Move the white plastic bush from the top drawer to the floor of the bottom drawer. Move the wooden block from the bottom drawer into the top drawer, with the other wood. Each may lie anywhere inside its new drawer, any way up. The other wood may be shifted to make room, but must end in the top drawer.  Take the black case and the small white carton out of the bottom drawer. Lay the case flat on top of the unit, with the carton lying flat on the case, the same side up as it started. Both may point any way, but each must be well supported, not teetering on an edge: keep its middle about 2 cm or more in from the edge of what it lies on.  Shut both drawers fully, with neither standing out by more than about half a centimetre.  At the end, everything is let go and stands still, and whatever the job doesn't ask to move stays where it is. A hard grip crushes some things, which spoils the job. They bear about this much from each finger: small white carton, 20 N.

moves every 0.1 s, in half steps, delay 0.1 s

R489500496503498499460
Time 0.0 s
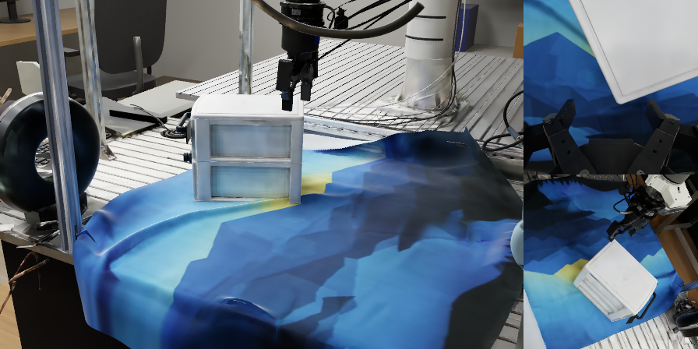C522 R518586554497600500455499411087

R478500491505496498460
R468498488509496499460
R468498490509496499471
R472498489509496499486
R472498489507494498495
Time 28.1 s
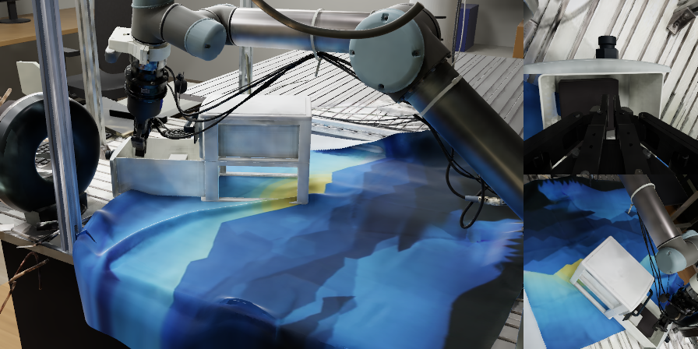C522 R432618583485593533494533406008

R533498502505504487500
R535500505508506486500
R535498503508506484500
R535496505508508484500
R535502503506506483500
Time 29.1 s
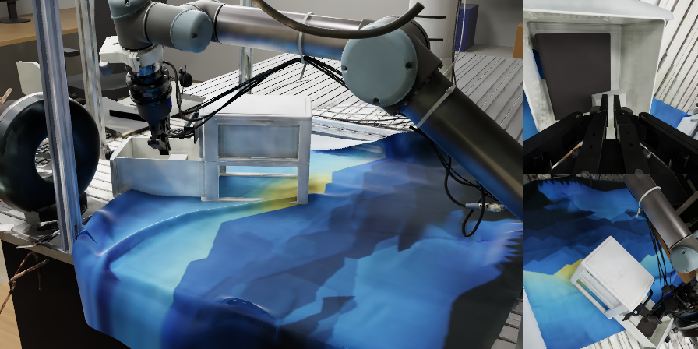C522 R446619584510590543495544410008

R532504506506508485500
R533502504506508485500
R531502503506508485500
R525502501505506487500
R523502502504506491500
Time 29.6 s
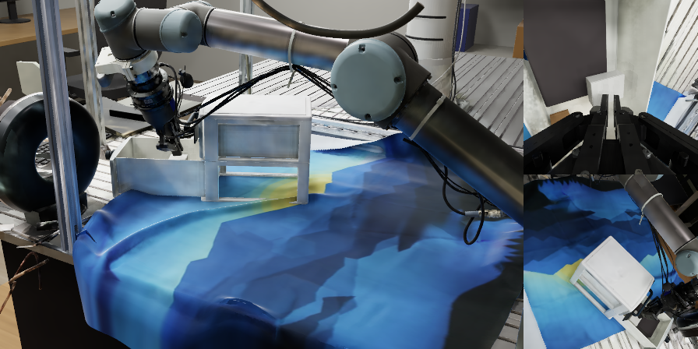C522 R453619584523586547495549413008

R521502502503506493500
R523502502503506493500
R521504502503504493500
R517502500503504493500
R512504502500504494500
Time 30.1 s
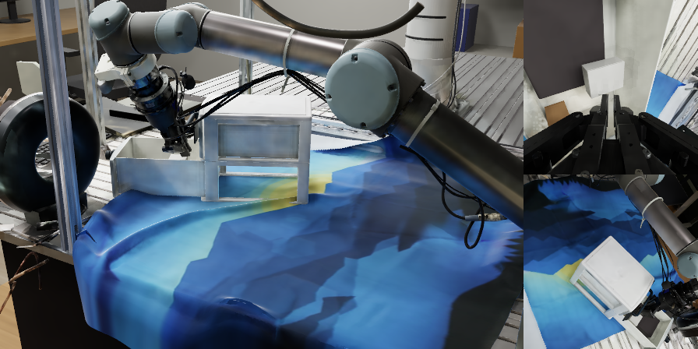C522 R458620584529583547495551414008

R509506504
R511510506497502497500
R511508506
R506502507496500499500
R504508506
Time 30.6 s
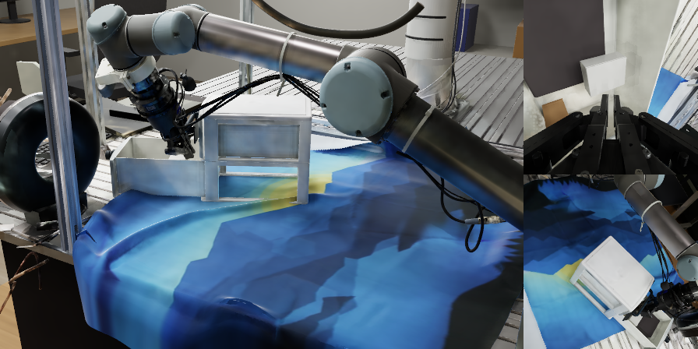C522 R459622585532583546495550413008

R502504507
R502508505498500499500
R504508506
R502504505496500500500
R503504503
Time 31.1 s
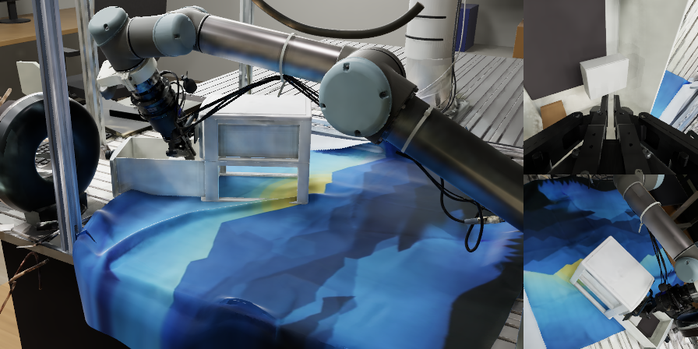C522 R459623586532584544495548412008

R503502503
R503506503498500499500
R502502505
R502498507497500501500
R504504506496500500500
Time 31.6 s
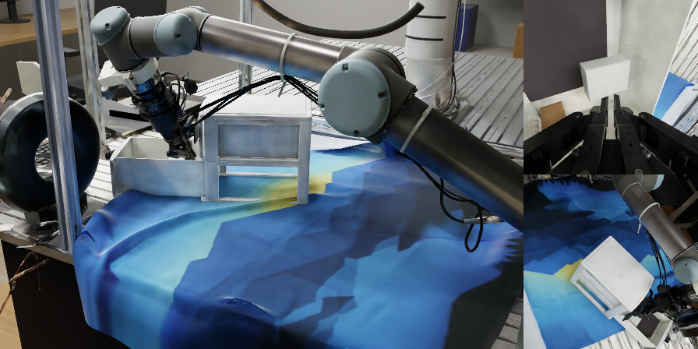C522 R460624586532585543495546412008

R502502505
R500502504497500503500
R503506503
R503502503497500501500
R503496503
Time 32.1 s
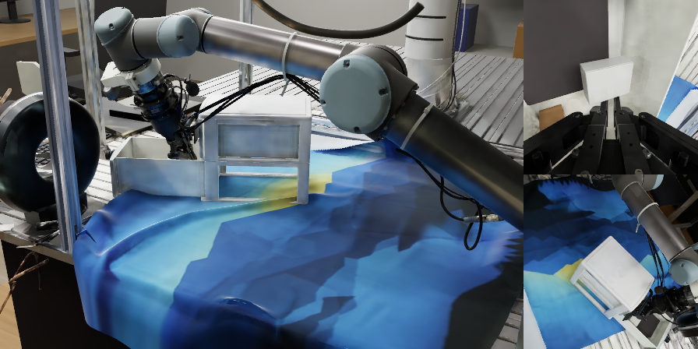C522 R460625587531586541495544410008

R500496504
hold
hold
hold
hold
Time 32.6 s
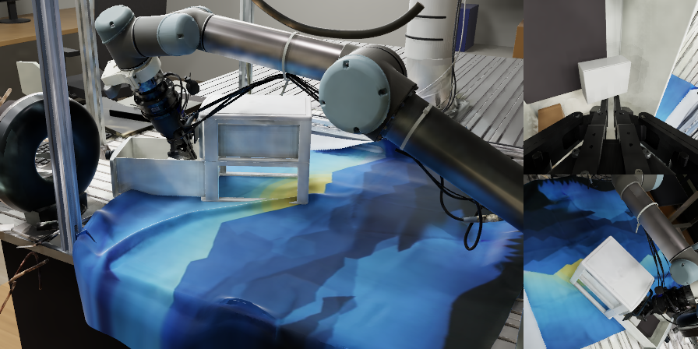C522 R460625587531586540495544410008

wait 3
R493500497497498503500
R485502494495496509500
R479500494493498512500
R479494494495498513500
R480494497496500511500
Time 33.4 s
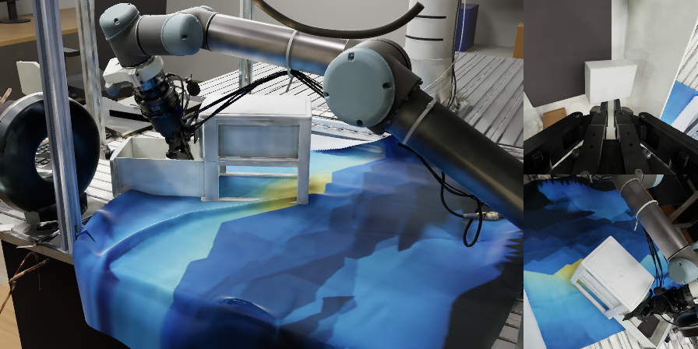C522 R457626586525589537494540409008

R482498495496500509500
R484496498496500509500
R484496496496500509500
R486494497496500509500
R486494497496500509500
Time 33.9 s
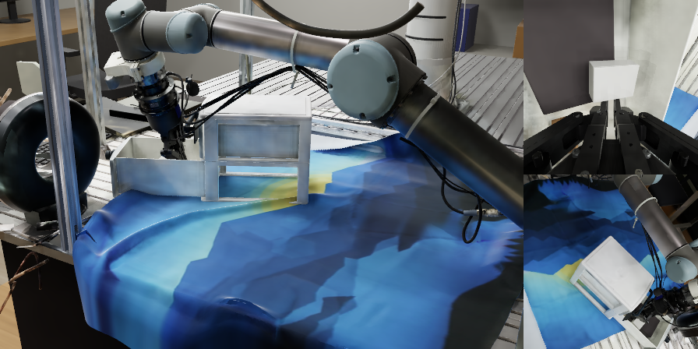C522 R453626585518592534491536407008

R492496499498500506500
R492496499498500506500
R493496497
R491498496498500506500
R492494499
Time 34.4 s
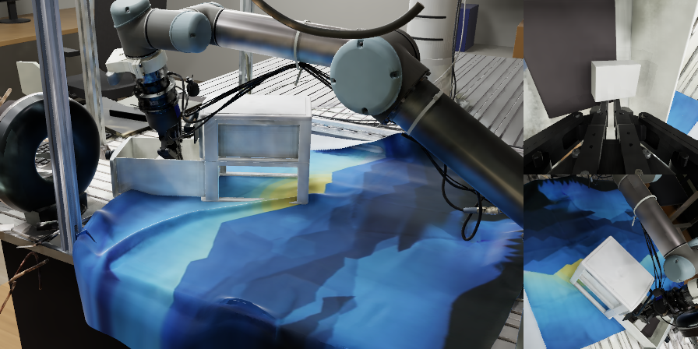C522 R451626585515593533490534407008

R492496499498500506500
R492494499
R494498498498500506500
R492494499
R494498498499500504500
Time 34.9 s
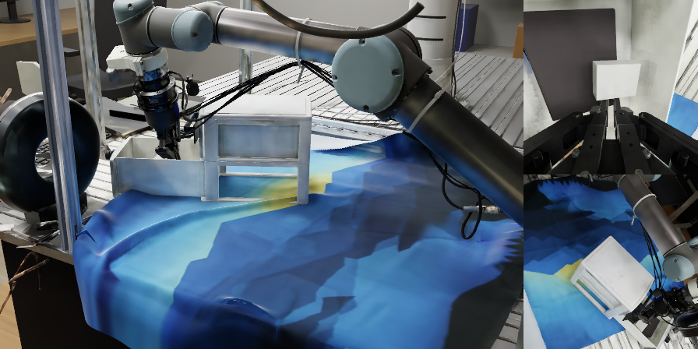C522 R450626584512594531489532406008

R494494500
R496500499499500504500
R494498500
R494498500500500504500
R492494499500502504500
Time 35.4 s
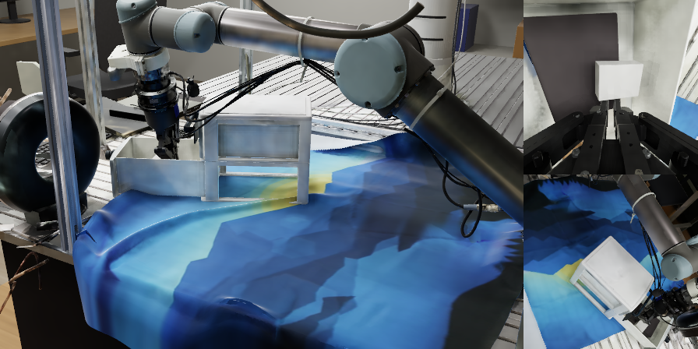C522 R449627584510595531488532406008

R494496498
R493494497498500506500
R496496499
R498494499
R499494502
